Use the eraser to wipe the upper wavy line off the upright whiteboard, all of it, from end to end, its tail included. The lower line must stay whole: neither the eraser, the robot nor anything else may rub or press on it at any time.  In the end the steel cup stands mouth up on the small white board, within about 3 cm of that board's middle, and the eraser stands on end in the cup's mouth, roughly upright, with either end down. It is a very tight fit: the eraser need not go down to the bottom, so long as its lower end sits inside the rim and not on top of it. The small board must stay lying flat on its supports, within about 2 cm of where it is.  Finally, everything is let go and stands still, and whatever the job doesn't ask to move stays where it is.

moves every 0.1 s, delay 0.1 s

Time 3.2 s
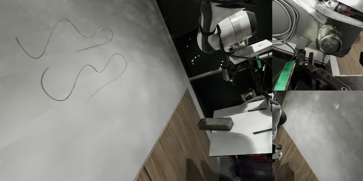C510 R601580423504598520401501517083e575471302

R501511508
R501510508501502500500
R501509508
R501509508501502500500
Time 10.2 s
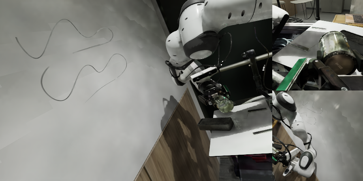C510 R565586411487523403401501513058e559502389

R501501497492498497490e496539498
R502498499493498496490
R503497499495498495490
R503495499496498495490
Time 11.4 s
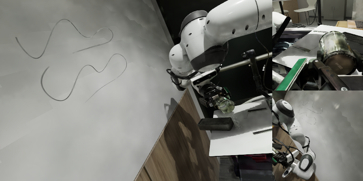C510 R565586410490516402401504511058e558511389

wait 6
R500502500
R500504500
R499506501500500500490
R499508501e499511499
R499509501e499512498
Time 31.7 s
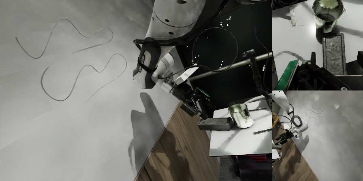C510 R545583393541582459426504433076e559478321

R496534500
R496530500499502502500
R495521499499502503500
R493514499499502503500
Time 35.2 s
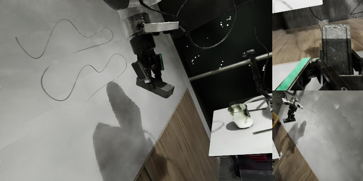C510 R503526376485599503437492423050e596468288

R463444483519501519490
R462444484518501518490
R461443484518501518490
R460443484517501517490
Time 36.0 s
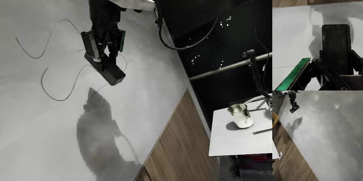C510 R474492359449580530444496417050e603478279

R452444485512501514490
R450445487512501513490
R448446488512502513490
R447446488511502512490
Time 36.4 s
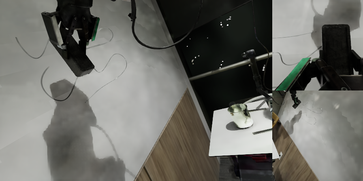C510 R459477352438569537447497416050e598480280

R446445487511502513490
R445444486511501513490
R445443485511501513490
R461458492508502510490
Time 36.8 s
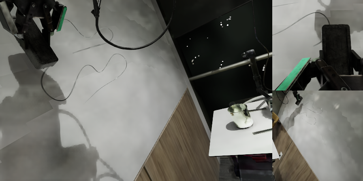C510 R445464346431559542448499415050e590481283

R477472499505502506490
R491483505503502504490e492498507
R499487507502502503490
R502488507501503503490
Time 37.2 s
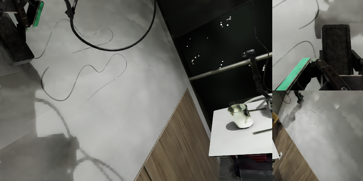C510 R437458343428554544448501414050e584482287

R503489507501503502490
R504490507
R504492506
R503494505
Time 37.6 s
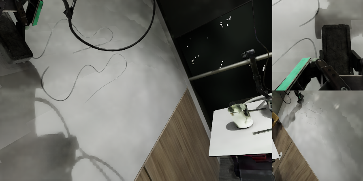C510 R437456344428552546447500415050e584482287

R502496503
hold
hold
hold
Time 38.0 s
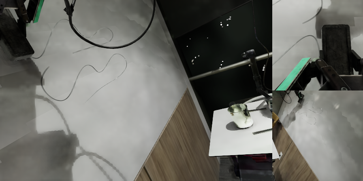C510 R438455345428552547446501416050e584482287

R500501498
R500502499
R500502499
R500502499
R500502499
R500502499
R500502499
R500502499
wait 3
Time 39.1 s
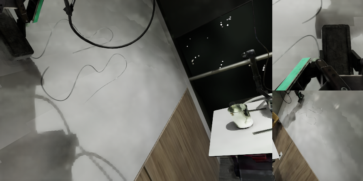C510 R437455345428552546446501416050e584482287

hold
R493502505
R485503511
R479504517
R474503522
R486500528
R498498531
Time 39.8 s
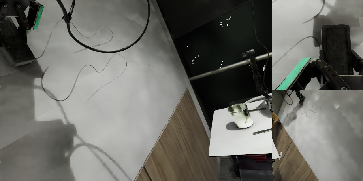C510 R433458351430553547445501416050e581481290

R509496533
R516496543
R521497553
R525497559502499503490
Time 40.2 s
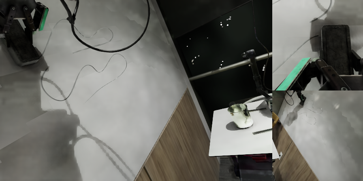C510 R436457355430555545446500416050e581478291

R521497552502500503490
R522495555503500503490
R524493557504501503490
R522492555504501504490
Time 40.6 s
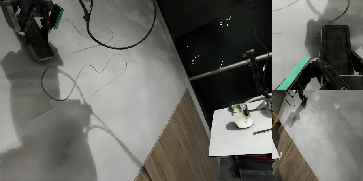C510 R442457364429556543447499415050e584475291

R524489559504501504490
R526485561504501504490
R526483562505502504490
R528483564505502504490
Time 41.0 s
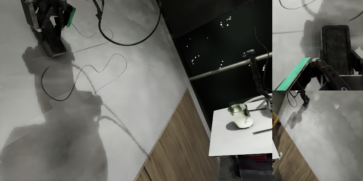C510 R447456373429556543448498415050e586472291

R528484565505501504490e503482511
R528485564505501504490e503482512
R528487565505501504490
R529489567505502504490
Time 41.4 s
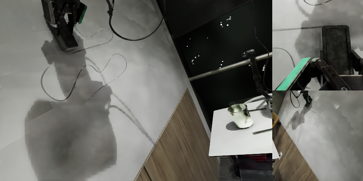C510 R455454386429556542448498414050e588467293

R529491567505502504490
R529493568505503504490
R530494569505503504490
R529495568506503504490
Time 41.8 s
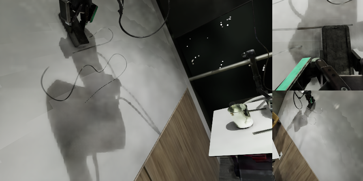C510 R463454398429557541449498414050e590462296

R530495568506503504490
R530495569506503504490
R529495567506503504490
R530495568506503504490e498484520
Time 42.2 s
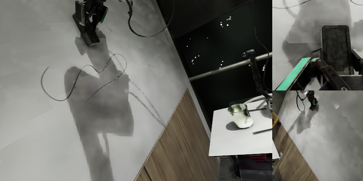C510 R470455410429557541449498414050e591458300

R530495568506503504490e498483522
R530495567506503505490
R530494567506503504490
R531494568506504504490
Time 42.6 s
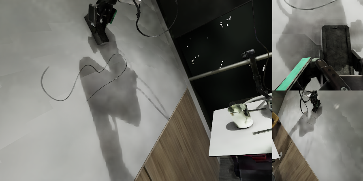C510 R478457421428557540449498414050e593453304

R530494567506504504490
R531494568506504504490
R532494569506504505490
R527493561506505505490
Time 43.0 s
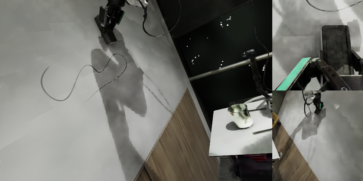C510 R485458433428557540450498413050e593449309

R516495544506505505490
R505498527506505504490e496498507
R494497508507505504490e495505496
R486498494507505503490
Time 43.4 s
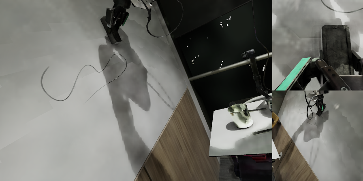C510 R488459438428556540450497414050e594447312

R481499485506504503490
R473499472505504503490
R465500460504503503490
R460500451503502503490
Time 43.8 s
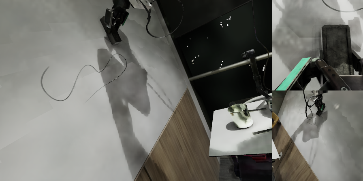C510 R486459436429555544447500415050e594449309

R455499445502501503490
R456497444502501503490
R459495449503501503490
R463493453503501503490
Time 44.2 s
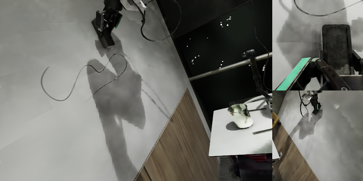C510 R476461421428555543448499415050e594454303

R465492457503502503490e494519482
R467492460503502503490
R467491460503502503490
R467491459504502503490
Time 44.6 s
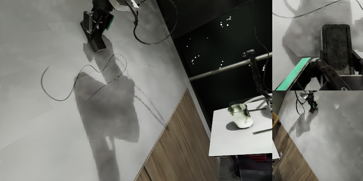C510 R468462408428555542448499414050e593457299

R468491461504503503490
R468492460504503503490
R468492461504503503490
R470493464504503503490
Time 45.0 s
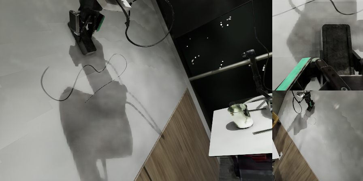C510 R460462396428555542448498414050e593461296

R477494475504503503490
R481494481504503502490
R485495487504503502490
R487495491503503502490
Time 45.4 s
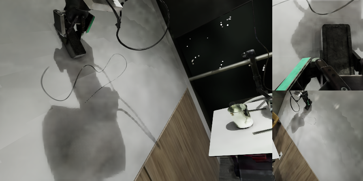C510 R454462387427554542449498414050e592464293

R489495493503504501490
R490495495503504501490
R491496496504504501490
R492496497504503501490
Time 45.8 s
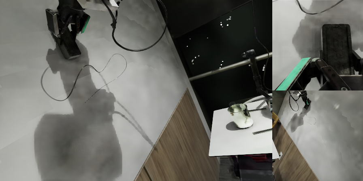C510 R451461382427554542449498414050e591465293

R492497498504503501490e491513496
R492497498503503501490
R493497499503504501490
R495497502503504501490
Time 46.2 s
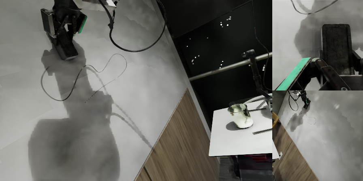C510 R450461379427554542449498414050e591466292

R496497504503503501490
R497497506504503501490
R498497507504503501490
R498497507504503501490
R498497506504503501490
R498497506503503501490
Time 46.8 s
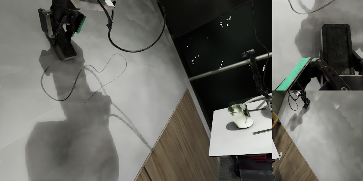C510 R449461379427554542449498414050e591466292

R498497507503503501490
R498497507503503501490
R499497507503503501490
R511495499503503501490
R524494491503503501490
R531493487503503501490
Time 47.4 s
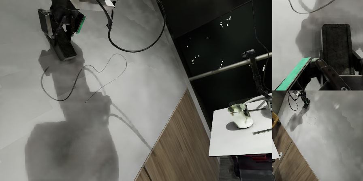C510 R449461378427554543449499414050e592467291

R544496482502504501490
R552500481501506501490
R552502485501506501490
R554510492500510500490
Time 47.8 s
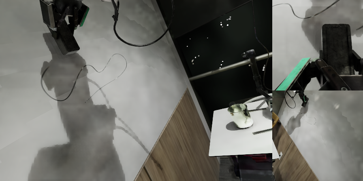C510 R458460371428553544448499415050e599469286

R556516498499514500490
R557521503499517500490
R557524507499519500490
R557527509499521500490
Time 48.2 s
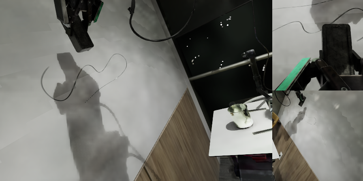C510 R469465370433556548440497420050e605474280

R554526511499521500490
R554525512499521500490
R554525512499521500490e518539481
R552523511499520501490e520534484
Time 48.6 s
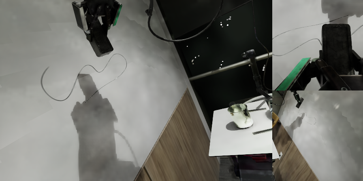C510 R482475372446561558425497434050e609483274

R552524509499520501490
R553525508498520501490
R551524508498519501490e522525489
R551524509498519501490e523522490
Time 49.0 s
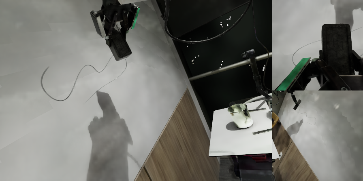C510 R494484374459564565414496449050e613489272

R551525508498519501490
R548527507497518501490
R548528507498519500490e523514494
R548528508498519500490e523511495
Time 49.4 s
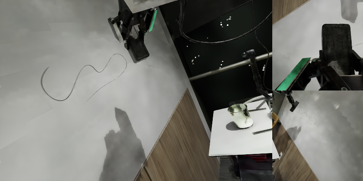C510 R504490376470567568407495464050e617492270

R546528507498518500490
R546529506497518500490
R547529507497518500490e522506497
R546528508498518500490e522503498
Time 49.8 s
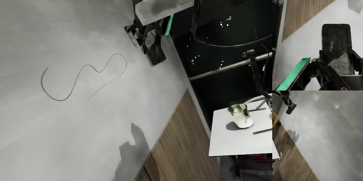C510 R517500378486570570401497484050e621493269

R546529507498518500490
R546531505496517500490
R544530505496517500490e520497500
R544530506496517500490e519496501
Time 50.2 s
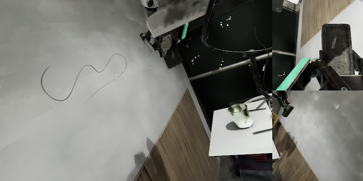C510 R529508380500572569400498503050e624494269

R545532506496517500490
R542533504495516500490
R542535504495516500490e515491502
R541536504495516500490e514489503
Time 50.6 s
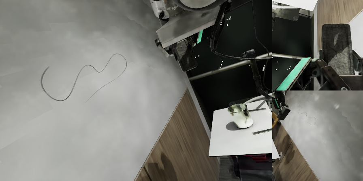C510 R538516381512574566402499518050e626494269

R541538504495517500490
R531529501495512500490
R528531501495511500490
R528535500495511500490e510489503
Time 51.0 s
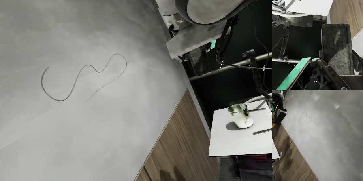C510 R548525383522576561406501533050e627492269

R530542500495512500490e510489503
R524535499496509500490
R521539497496508501490
R518543496495508502490
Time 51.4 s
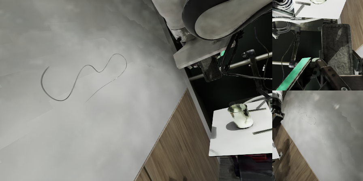C510 R555534383531576557410503544050e627491270

R517547495495508502490
R514540497496506502490
R511535498497505503490
R508531499497504503490
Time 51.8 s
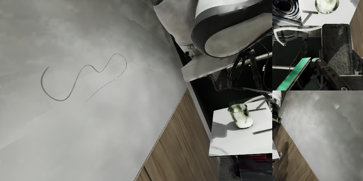C510 R559545382536577552414506550050e627491270

R506528500497503504490
R505526501498503504490
R504522502498502504490
R504519502498502504490
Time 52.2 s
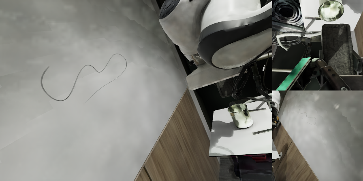C510 R561552381538578550416507553050e627491269

R503517502498502504490
R503516503498502504490
R503516503498502503490
R503515503498502503490
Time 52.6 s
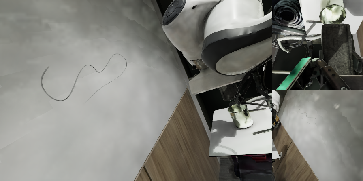C510 R562555381539578550417507555050e627491269

R502513503498501504490
R501510503498501504490
R501507503498500504490
R501506503498500504490
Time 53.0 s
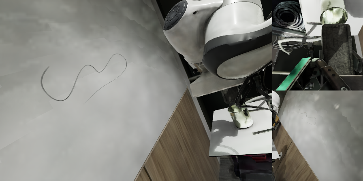C510 R562557381540578549417507555050e626491270

R501506503498500504490
R501506502498500504490
R501504502498500503490
R501503501
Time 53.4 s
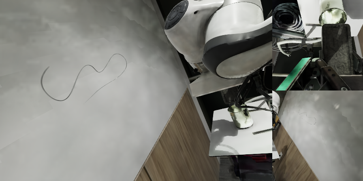C510 R562558382538579548417506556050e626491270

hold
hold
hold
hold
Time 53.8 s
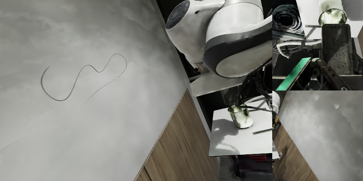C510 R562559382537580547417505556050e626490270

hold
hold
hold
hold
hold
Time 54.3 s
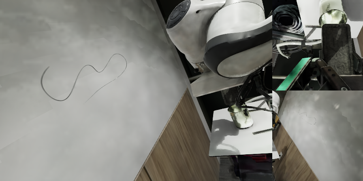C510 R562559382537580547417506555050e626490270

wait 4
R500502500
R500505500
R500506500
R501509501
R501511501
